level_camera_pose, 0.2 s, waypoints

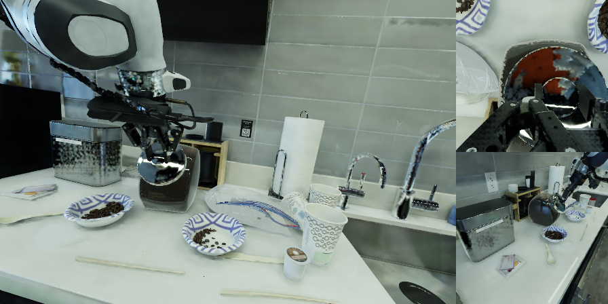R -167 120 460, 3 91 42, -100 0 7, 42. Camera 301, 2 18 98, 99 -11 0
R458530365503591542400500507042

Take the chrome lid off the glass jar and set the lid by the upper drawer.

R443527361502595530400501505002
